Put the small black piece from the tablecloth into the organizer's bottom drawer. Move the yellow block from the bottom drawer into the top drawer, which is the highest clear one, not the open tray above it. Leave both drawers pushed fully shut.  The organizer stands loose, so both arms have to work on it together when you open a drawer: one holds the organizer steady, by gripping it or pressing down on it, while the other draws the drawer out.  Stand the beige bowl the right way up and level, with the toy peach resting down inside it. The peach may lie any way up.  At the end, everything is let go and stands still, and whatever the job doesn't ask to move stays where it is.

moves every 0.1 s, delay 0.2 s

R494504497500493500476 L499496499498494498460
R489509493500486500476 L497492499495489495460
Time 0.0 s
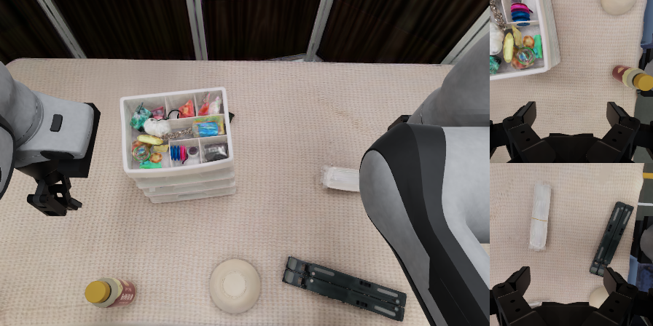C568 R561635295502600500500500400085e558550177 L435636298501600500498500400085e433550180

R478517487500474500481 L495484497490478491460
R469525481500465500490 L494477496486470486462
R464531477500459500500 L493473498483464484472
R463533474500457500500 L493472500482461483482
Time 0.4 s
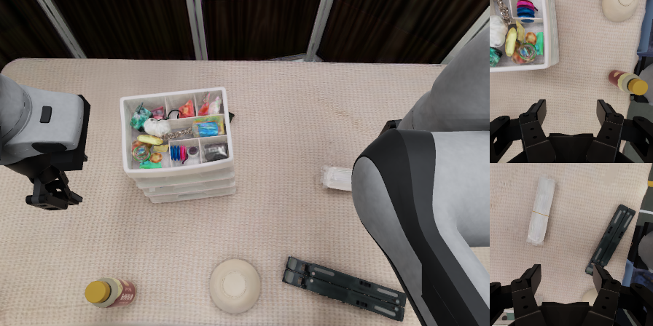C568 R559636295502600500510499401061e558550176 L435634297504600498506497400062e434550180

R464533474501456500500 L494472501481461482492
R466533474501455501500 L494473501481461482500
R467532474501455501500 L494472501481461482500
R468532475501455501500 L494472501480460482500
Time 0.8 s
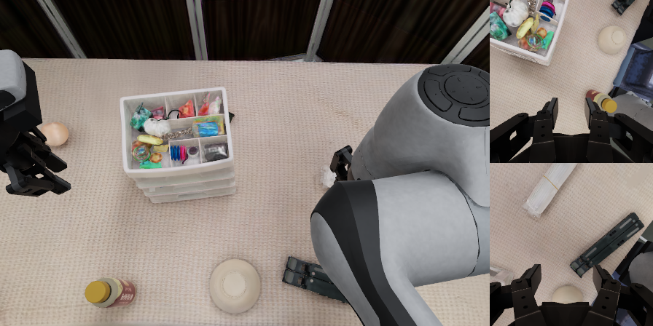C568 R545645288502600499554498416061e565552174 L431625295525596488544478413034e435547185

R467532475501455500500 L495471501480460482500
R467533475500454500500 L494470501481461481500
R467533475500454500500 L494470501481461481500
R467533476500454501500 L494470500481461481500
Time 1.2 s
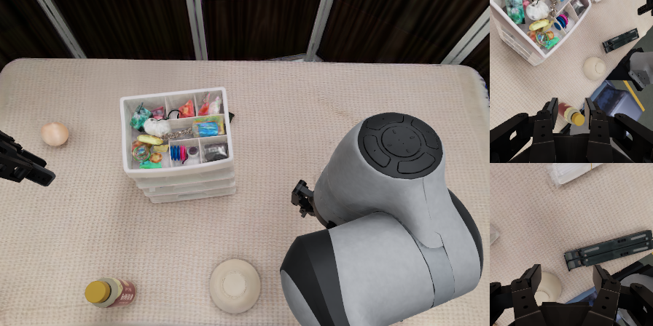C568 R534653281502600500586499448061e573553174 L429617294546588487568455442034e436546189

R467533477499454500500 L494472500483464483500
R467534477499455500500 L495474500484468485500
R467535478499455500500 L497479500488475488500
R467536478499455499500 L500483500490481490500
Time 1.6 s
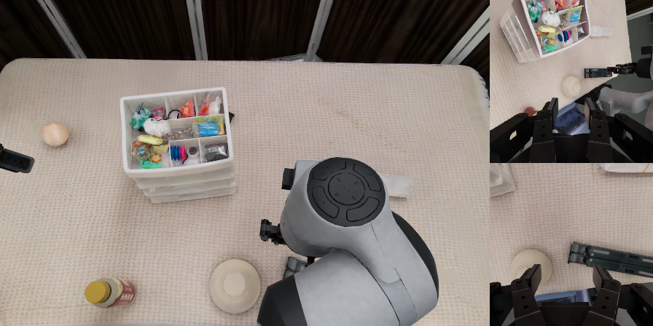C568 R524661275501600502600500492061e580552179 L426609294564577496575437480034e437545190

R467536478498454499500 L502488499494489493500
R467536477498454499500 L504492499496494495500
R466536478498455499500 L504494499497497496500
R467536478498455498500 L504495499498498496500
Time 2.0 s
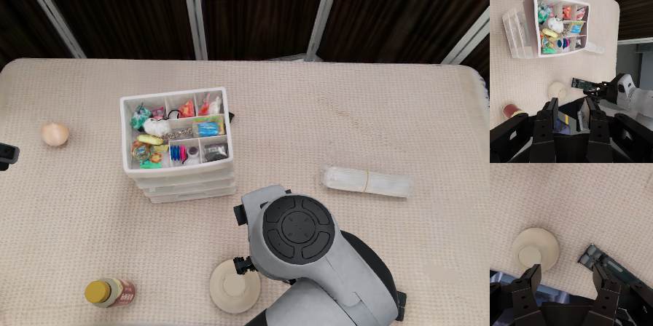C568 R514668269500600502595500531061e582549187 L425605294569572502572431498034e438546190

R469535480498458498500 L504496499498499497500
R472533482498461498500 L504496499499499497500
R478527487498469498500 L503497499
R483521492499476498500 L501498499
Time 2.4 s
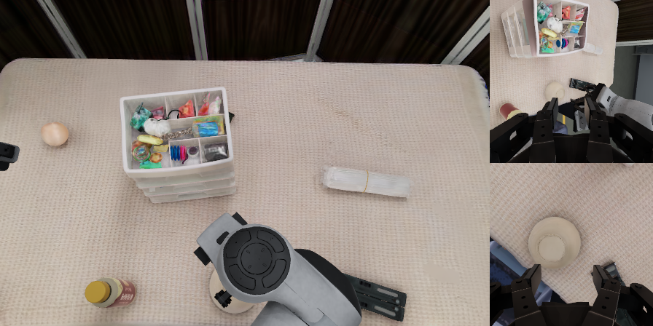C568 R502677261498600502569500573061e576544201 L425604294571571502571429500034e438546190

R490514498499485498500
R495509501499491498500
R498506503499495498500
R499504503500497499500
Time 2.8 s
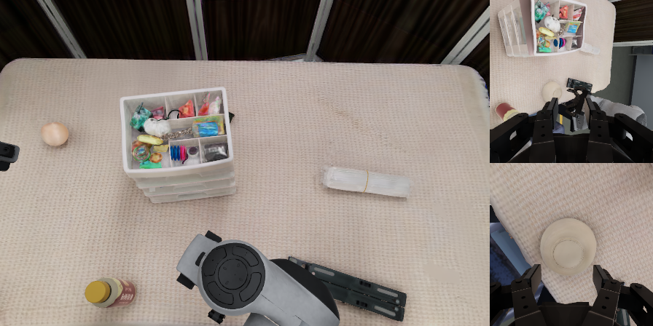C568 R497682258499600501551500586061e570542208 L426604294572570502570428501034e438546190

R500504502
R500504501
R500504501
R500503500
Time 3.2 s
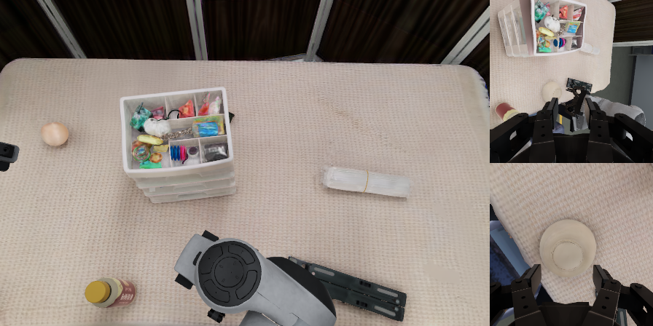C568 R497683258499600501549500587061e568542209 L426604294572569502569428501034e438546190

hold
hold
hold
hold
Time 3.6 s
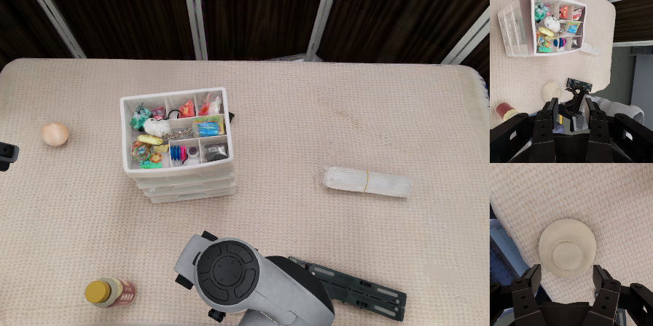C568 R497684258500600500548500588061e567542211 L426604294572569502569428501034e438546190

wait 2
R500508500
R499518500
R500527499
R501534498
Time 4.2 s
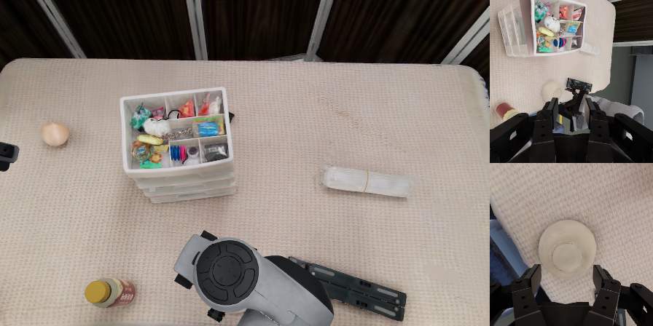C568 R497684258500600501548500588061e567542211 L426604294572569502569428501034e438546190

R503533497
R503530497
R503520498
R501512499
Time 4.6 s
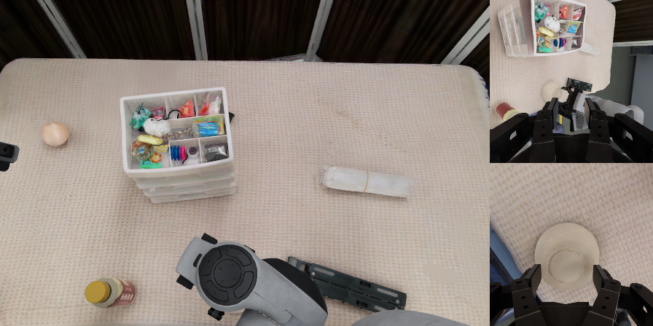C568 R496692259499600501547499588061e557541217 L426604294572569502569428501034e438546190

R500505499
hold
hold
hold
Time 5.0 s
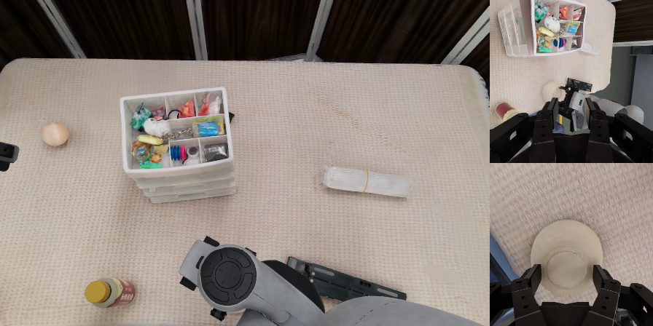C568 R497696258500600501547499588061e551542220 L426604294572569502569428501034e438546190

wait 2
R500500499499501500460
R500500500499500500460
R500500500500500500460
R502503499499500499460
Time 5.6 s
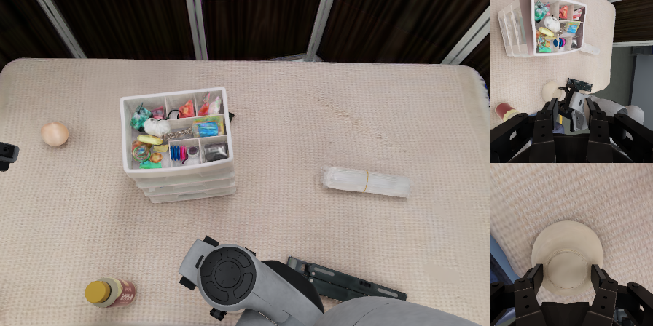C568 R496696258500600501548500588053e551542220 L426603294572569502569428501034e438546190

R502502499499500499460
R502502499499500499460
R502502499
R502502499
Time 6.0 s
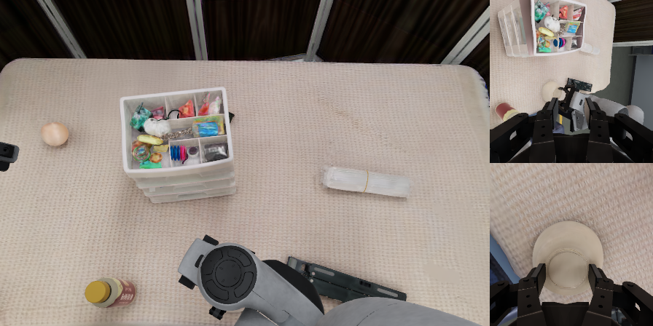C568 R496695259499600501548500588050e552542220 L426603294572569502569428501034e438546190

R502502499
R502502499
R502490499
R502478499
R501465500499501501490
R500452502498502503490
R497446508495506511490
R495444513491509517490
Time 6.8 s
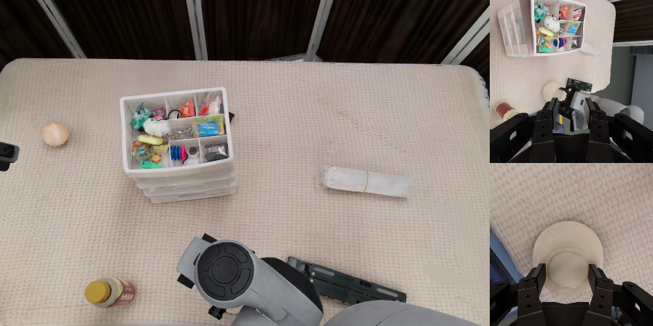C568 R496692259500600499548501588050e556542218 L426603294572569502569428501034e438546190

R493447517487513524490
R492451518484514527490
R489454518482515530490
R487455517482515530490
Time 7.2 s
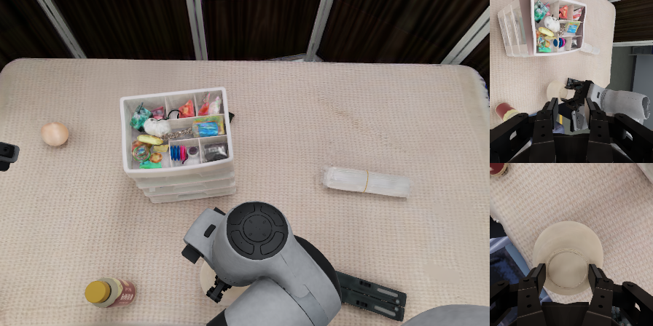C568 R494679264484598492556516581050e572542213 L426604294572569502569428501034e438546190

R485455516482515531490
R483454516482514531490
R482453517481514532490
R481452518481514533490
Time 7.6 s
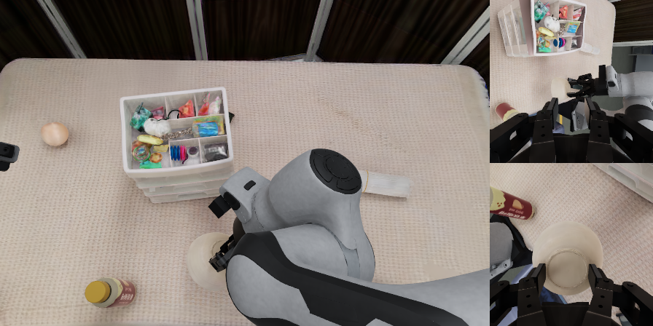C568 R492670272458589483561542567050e584545215 L426604294572569502569428501034e438546190

R481451519481514533490
R481451519482514534490e545527515
R481450519482514534490e545530516
R482449519482514534490
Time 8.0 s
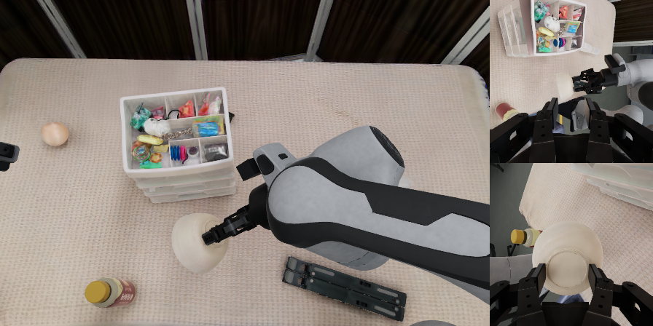C568 R488659280428566479553572544050e596551221 L426603294572569502569428501034e438546190

R483448520482515534490 L509505501500500494500
R483447521482515535490 L518509501500500489500
R484448519483514535490 L534518501500500478500
R485449518484513534490 L547526501500500470500
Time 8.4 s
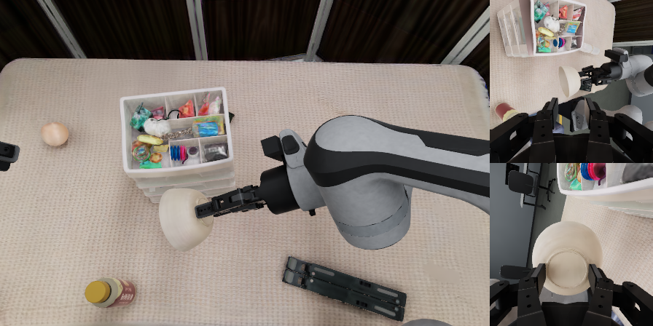C568 R485649288409539485535591522050e606558227 L426604294573569502569427501034e438546190

R487455514488510528490 L553531500500500465500
R489461511491508523490e533542514 L554532500500500464500
R492470506495504516490 L549527501501500471500
R495478502497502511490 L544521501501500478500
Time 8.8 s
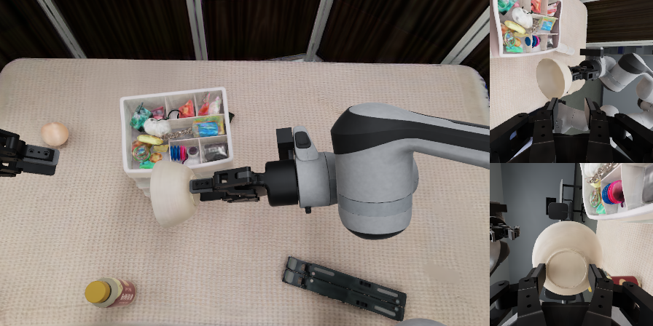C568 R481640294401512495512599504050e616569233 L439610294588548502548412501034e436545192

R496483500499500507490 L540515503501500486500
R497485500500500506490 L538512504501499491500
R497486499500500505490 L538511504501499495500
R497487499500500505490 L540511503501499497500
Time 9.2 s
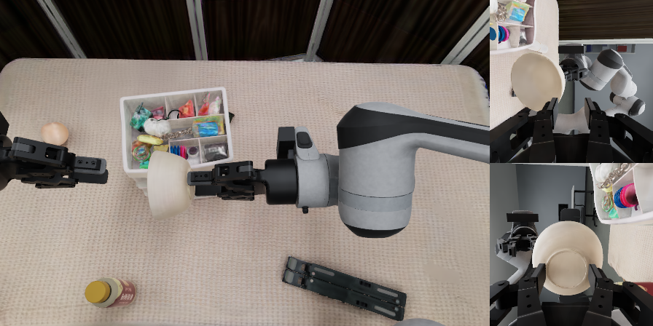C568 R481637295400504498504600500050e619573234 L452616294596528501528404501034e433544196

R497488499500500504490 L538510502
R498491499500500503490e503503500 L535509500
R499495499 L524506499
L514503499
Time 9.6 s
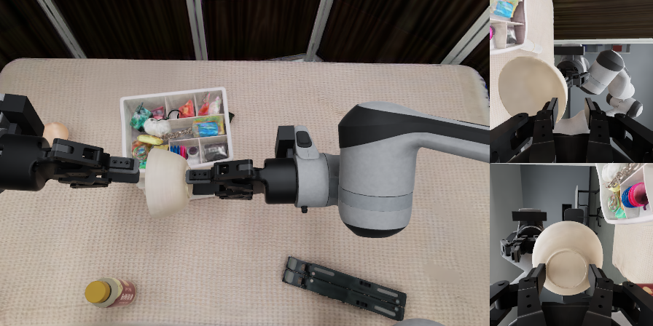C568 R480634295400501498501600500050e621575235 L463619295597525501525403501034e433544196

L507501500
L505500501
L504501501
L504501501
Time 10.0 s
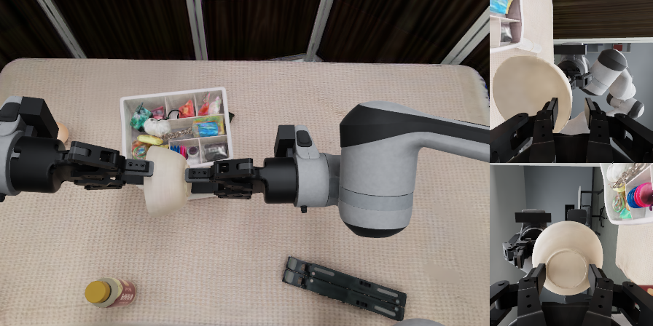C568 R480633295400499498499600500050e621576235 L467620295597525501525403500034e433544195

L504501500
L503500500
L502500500
R501502499
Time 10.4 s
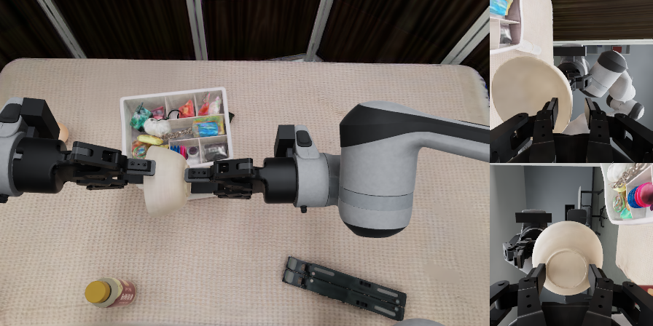C568 R480633295400499498499600500050e621576235 L467620295597525502525403500034e433544194

R501502499
hold
hold
hold
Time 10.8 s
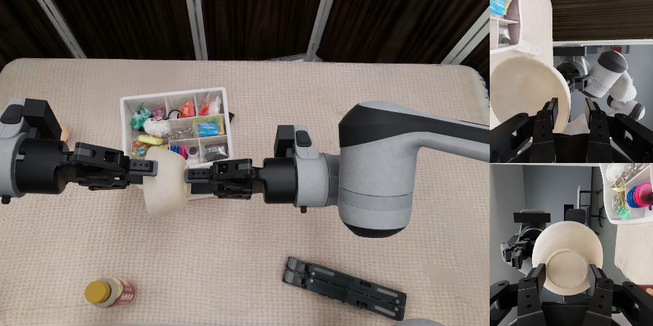C568 R480634295400500498500600500050e621575235 L468620295597525502525403500034e433544193

hold
hold
hold
hold
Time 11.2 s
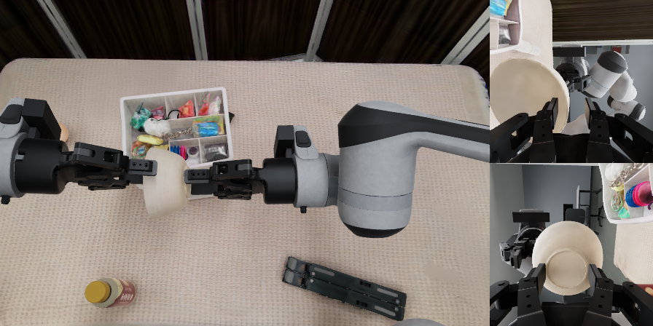C568 R480634295400501498501600500050e620574235 L468620295597524503524403500034e433544193

hold
hold
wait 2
L500500500500500500466
L500500500500500500466
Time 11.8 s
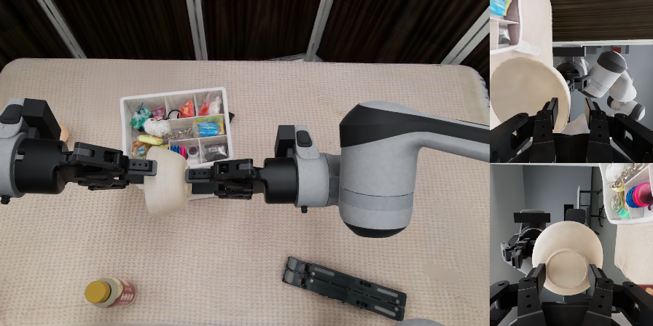C568 R480634295400500498500600500050e621574234 L468620295597524503524403500034e433544193

L500500500500500500470
L500500500500500500480
L500500499500500500490
hold
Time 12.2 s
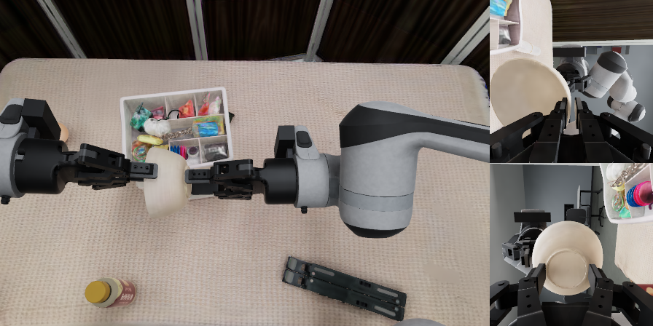C568 R480633295400500498500600500050e621574234 L468620295597524503524403499008e433544193

hold
hold
hold
hold
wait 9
